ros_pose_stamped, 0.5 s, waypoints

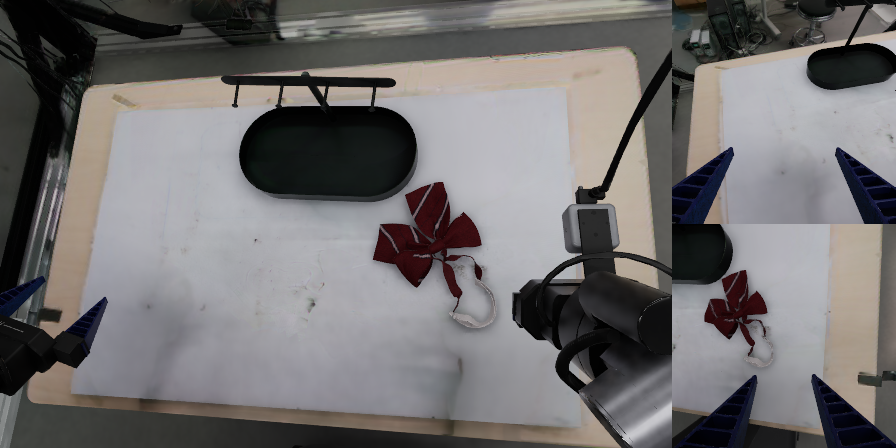R 259 -286 178, 40 18 -90, 6 -98 -17, 56. L 241 322 202, 79 -20 -58, -25 -97 0, 103. Camera 149 -198 859, 26 23 -94, 6 -97 -22
right_pose: {position: {x: 0.2592, y: -0.2856, z: 0.1783}, orientation: {x: -0.974, y: -0.014, z: -0.206, w: 0.092}}
right_gripper: {position: 0.0560}
left_pose: {position: {x: 0.2412, y: 0.3224, z: 0.2021}, orientation: {x: 0.882, y: -0.112, z: 0.454, w: 0.058}}
left_gripper: {position: 0.1034}

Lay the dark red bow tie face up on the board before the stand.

right_pose: {position: {x: 0.2668, y: -0.2627, z: 0.1400}, orientation: {x: -0.993, y: 0.068, z: -0.040, w: 0.086}}
right_gripper: {position: 0.0407}
